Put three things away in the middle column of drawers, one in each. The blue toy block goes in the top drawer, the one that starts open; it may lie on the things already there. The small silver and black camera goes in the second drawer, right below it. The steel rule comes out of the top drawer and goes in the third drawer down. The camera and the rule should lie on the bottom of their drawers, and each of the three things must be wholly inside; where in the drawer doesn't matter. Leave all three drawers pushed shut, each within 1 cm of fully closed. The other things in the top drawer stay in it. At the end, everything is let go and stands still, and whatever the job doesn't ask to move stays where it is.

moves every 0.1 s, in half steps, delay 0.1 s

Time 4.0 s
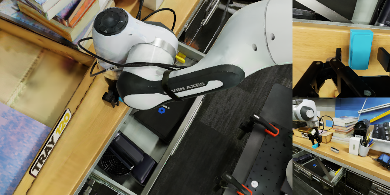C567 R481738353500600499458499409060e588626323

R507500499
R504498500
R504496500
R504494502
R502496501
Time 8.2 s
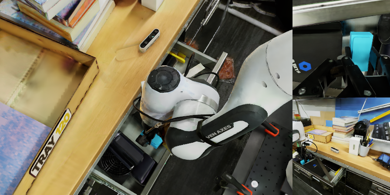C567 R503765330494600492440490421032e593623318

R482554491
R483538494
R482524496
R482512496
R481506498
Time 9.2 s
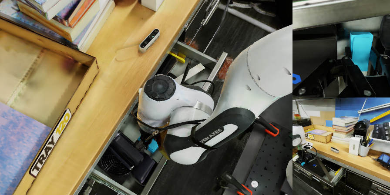C567 R501774328494600492438490422032e586627321

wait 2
R503496499
R503496499
R504496500
R503496499
R504496500
R504496500
R504496500
R504496500500500500514
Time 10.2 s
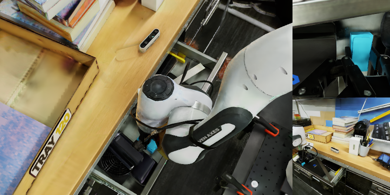C567 R500774329494599492438490422032e586628321

R504496500500500500506
R504496500500500500506
R504498500
R505498498
R505500498
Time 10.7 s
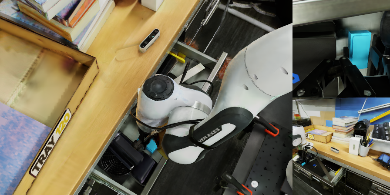C567 R500774329494599492438490422037e586627321

R505500498
R505500498
hold
hold
hold
R501472503
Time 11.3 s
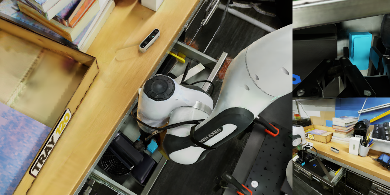C567 R501774329494600492438490422037e587627321

R503444504
R503402508
R506372512499498502500
R511376523499490502506
R518394533498480504506
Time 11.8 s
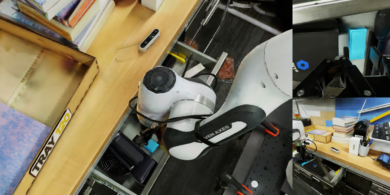C567 R501762330495600493438491422038e594623317

R529436551498464504500
R538472569496452503500
R549496588496440503500
R554508599496432503500
R555508606496426505500
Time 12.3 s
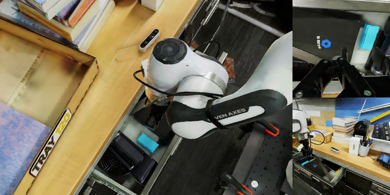C567 R507751339496600493455492411044e604619313

R555506606496424505500
R554504606496422505500
R552502605497422505500
R549500606497422505500
R547500611497422505500
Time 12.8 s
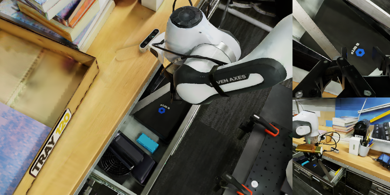C567 R521752361500600491505491401044e605619317

R543500609497426505500
R539502608500428504500
R531512597501438503500
R527524588501446503500
R517540575500462500500
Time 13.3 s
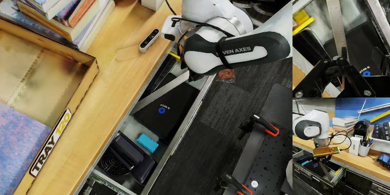C567 R532751378501600490545491411044e607619320

R512552568500474500500
R504556557500484500500
R497556552502488501500
R490542544504492502500
R485530537505494504500
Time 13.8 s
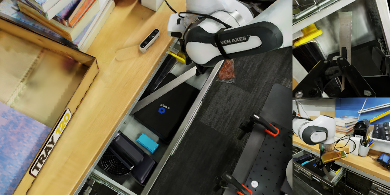C567 R537757384504599489556488418044e604621325

R482520533505494504500
R483514532505496504500
R483512532505496504500
R483514530505496504500
R488514525
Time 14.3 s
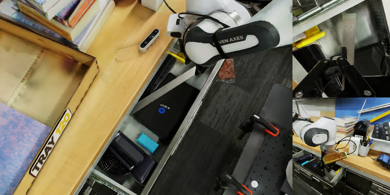C567 R536759386503599489557489418044e603622327

R491512518
R496508509
R498502504
hold
R501496498
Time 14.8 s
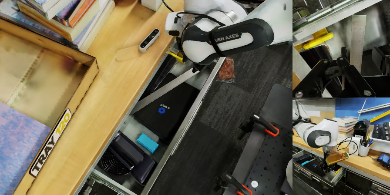C567 R535761389502600490558491419044e601623330

R502496496
R502496496
R502496496
R502496496
R502496496
R502496496
R502496496
R507518495497502496500
R511542492495504496500
R512560488495504496500
R511574490495506496500
R507572495497506496500
R504564497
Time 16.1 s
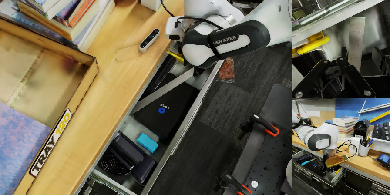C567 R536766387503599489558489419044e599625332

R501544498
R500528500
R499516502
R498510504
R499510502
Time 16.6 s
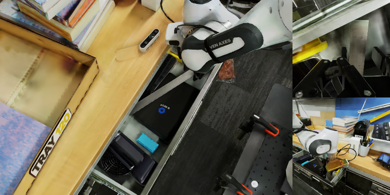C567 R537772387504599488557488419044e597627335

R499510502
R499510502
R499508502
R499504502
hold
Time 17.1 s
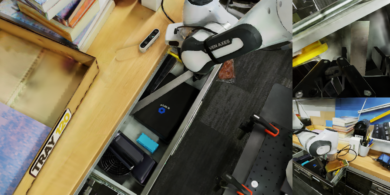C567 R537773387504599488556488418044e596627335

hold
R497496501
R497498501
hold
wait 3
R501500498500498500460
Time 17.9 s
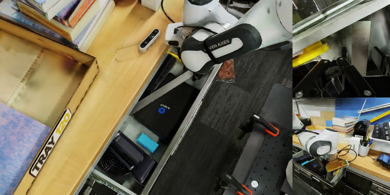C567 R536773387504599488556488418044e596627335

R501500498500498500460
R501500498500498500461
R501500498500500500470
R501500498500500500474
R501500498500500500474
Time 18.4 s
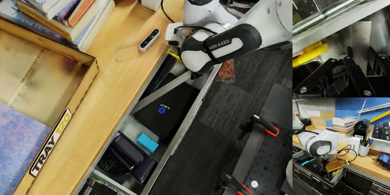C567 R536773387504599488556488418026e596627335

R501500498500500500474
R501500498
R501500498
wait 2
R500484496500498500490
R497468492500496500490
R495454487500490500490
R495438482498484499490
R497434474498472499490
R494436471498462499490
R495438469498460499490
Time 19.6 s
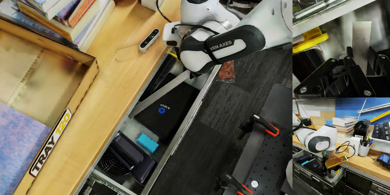C567 R535769386505599489560489421026e598626333

R495440469498462499490
R493410468501468503490
R491380467505470504490
R488344465510472507490
R486318460511472510490
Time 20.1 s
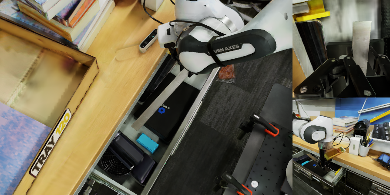C567 R531756381505600492576491436026e603622325

R468322456512474508490
R449334453510476507490
R408376456506480505490
R375414460504486502490
R350452466498492499490
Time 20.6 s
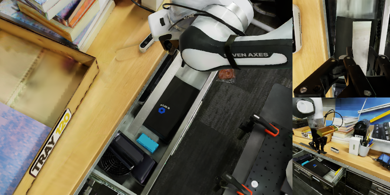C567 R520726374499600501585501447026e612617312

R331476472
R339504480495500496490
R352524489494500495490
R393554496494502495490
R430574502494502495490
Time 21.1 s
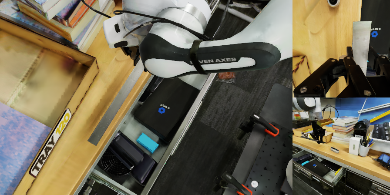C567 R494723368498600502587503450026e600621319

R462576504495502496490
R475570506
R482554505
R485540504
R488522501
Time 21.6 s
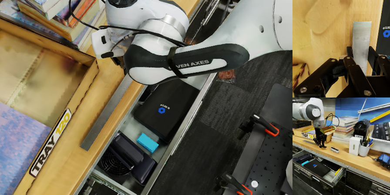C567 R489737368501600500586499450026e591626326

R491510500
R491500500
R492498498
R494496499
R494498499
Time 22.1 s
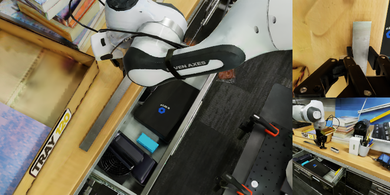C567 R488739368501600500586499450026e590627327

R496498500
hold
hold
hold
hold
R501500503500500500519
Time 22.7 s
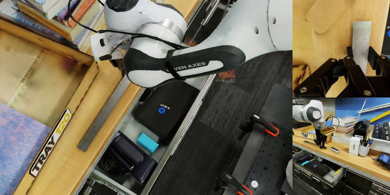C567 R487739368500600500586500449026e590627327

R501500503500500500519
R500500500500500500519
R500500500500500500511
hold
hold
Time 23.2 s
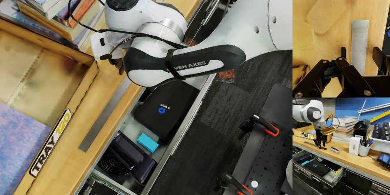C567 R487739368500600500586500449046e590627327

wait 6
R504472497
R507446495
R529436490505506498485
R555434482507512495485
R602462471517526488488
R643492465525538485500
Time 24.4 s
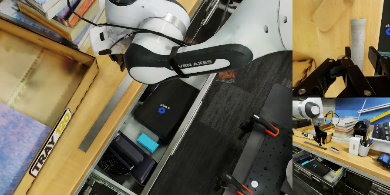C567 R488731369499600503584502446031e594624324

R681518456534548481500
R700530452538554481500
R708532449541556484500
R709532452543556485500
R708530455544556488500
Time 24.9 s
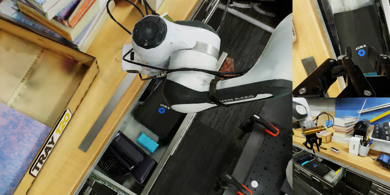C567 R516735363516596521564506424030e607619312

R705528456544556488500
R685536462539550488500
R666544469535546488500
R624576482527534491500
R588606491519524493500
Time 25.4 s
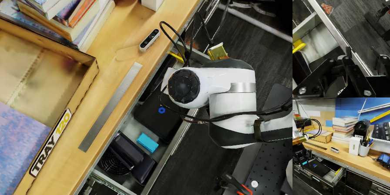C567 R547744356532588536539522410030e617617302

R550620497509514495500
R523628498501508498500
R501608503500504500500
R488588506500502504500
R476558513505500509500
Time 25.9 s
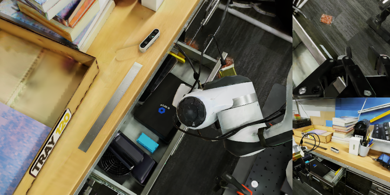C567 R555763356536584540533529410030e609618308

R464534520507500512500
R459518525509498513500
R458510528510498516500
R453510533511498519500
R446512538515496520500
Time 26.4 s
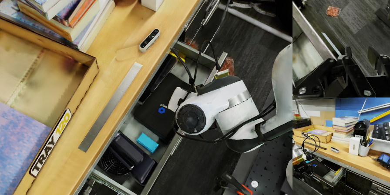C567 R549768359528584546532537413030e603620315

R427514551518494527500
R409514561520492532500
R396514568520490536500
R390514572522490537500
R389514573522490537500
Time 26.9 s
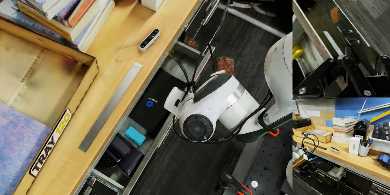C567 R537770367510581558529553421030e599622320

R389516573525492536500
R392516572523492535500
R396516570524492534500
R413512560521494526500
R429508550519496520500
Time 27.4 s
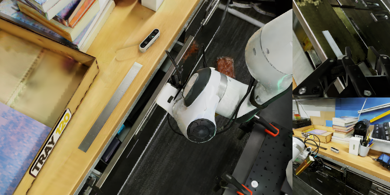C567 R520772377488572568520569430030e591626328

R452504535515500511500
R471502524510502507500
R483498516508502502500
R490496515508500502500
R492494516509500500500
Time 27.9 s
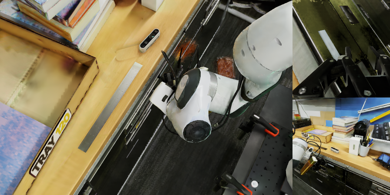C567 R514773380483569571516573433030e587630331

R494494517509500500500
R495494515507502499500
R494494513
R495494511
R497496507
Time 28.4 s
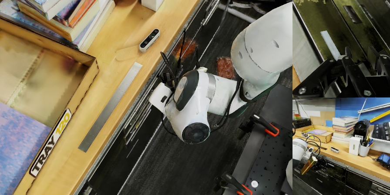C567 R513773382483566573516575436030e586630331

hold
hold
hold
R515512478500498500500
R528524460
R527542444500486500500
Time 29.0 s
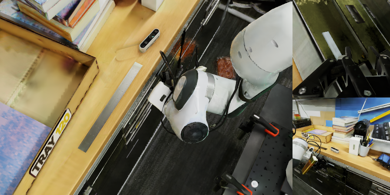C567 R513773382483566573515575436030e585631331

R526556432498476499500
R516576425498460499500
R508590424498448499500
R504592427498446499500
R505592429498450499500
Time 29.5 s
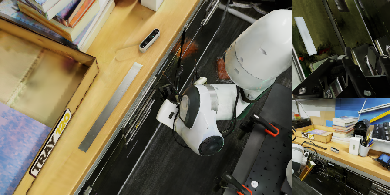C567 R512781374469565570527576441030e582633332

R502574445496462498500
R499560460496472498500
R489540481496484498500
R479528499496492500500
R479520503
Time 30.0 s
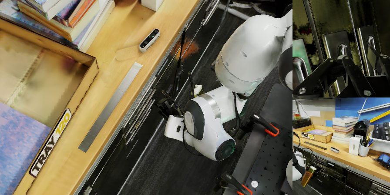C567 R509793366453564561541577450030e575641338

R485518504
R491520500495498497500
R494520499495498496500
R491516500495498496500
R488512501497496496500
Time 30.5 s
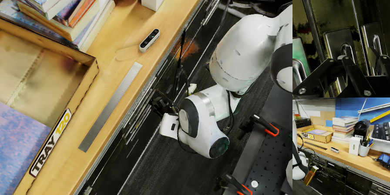C567 R505796368452564560540577450030e573644339

R488508501
R488504501
R488502501
R489500499
R492498498
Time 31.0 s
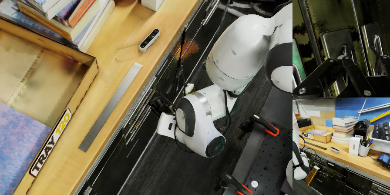C567 R504798369452564560540577450030e572646341

R493496497
R495494497
R495494497
R495494497
R495494497
R495494497
R495494497
R495494497
R495494497
R495494497
R495494497
R495494497
R495508496
R497522496
R503528493
R511536487
R519538483
R529542476
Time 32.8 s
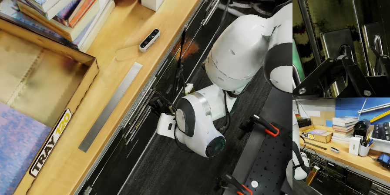C567 R503798369452563561540577451030e572646341

R542544469493498497500
R551548462491500496500
R561550456489500495500
R573552450490500493500
R588550440488500492500
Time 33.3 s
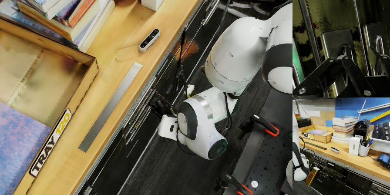C567 R503798369450560562539580454030e571647341

R604548432486502491500
R619546422485502489500
R631544416484502488500
R641544410484500488500
R644542407484500488500
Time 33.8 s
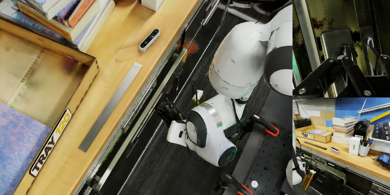C567 R510798365448558563537581455031e571646339

R643542409485500486500
R638540411485500486500
R632540415485502486500
R626538418485502486500
R619536422485502486500
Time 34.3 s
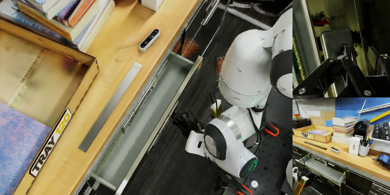C567 R523798358448558563537582456031e572643337

R613536426483502485500
R605532428485502486500e493498481
R600528430485502486500e492496479
R585516430487502489500
R569502429489502490500
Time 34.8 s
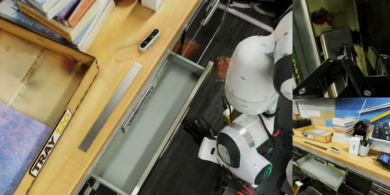C567 R532798353448559562538581455031e572642335

R558498426487502489500
R547494425485502489500
R539490446489502490500
R533486467493504492500
R533486482495504493500
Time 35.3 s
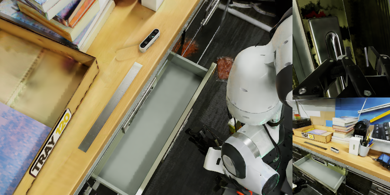C567 R535799343449562559540578452030e571641331

R536488486495504493500
R536490486495504493500
R536490486495504493500
R529488490495502496500
R518488495
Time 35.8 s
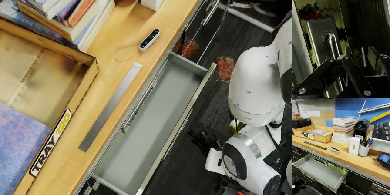C567 R538798342451565559541576450030e572640330

R509492500
R504498502
hold
R499506502
R497506501
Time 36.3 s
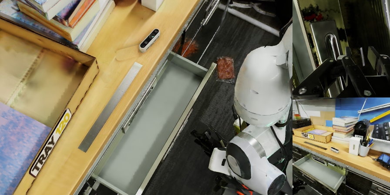C567 R540796341452565558542576450030e574637328

R498506499
R498506499
R496506498
R496506498
R496506498
R498506499
R498484499499508493520
R497462501498514486520
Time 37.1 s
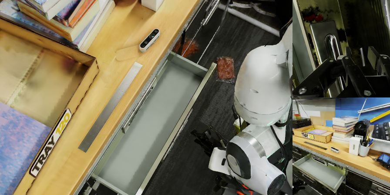C567 R540796341452566559541575449032e576636328

R496412503497526474516
R492364507499534464507
R489332513498534462500
R489316515498532463500e694398364
R484312539491520469500e700420370
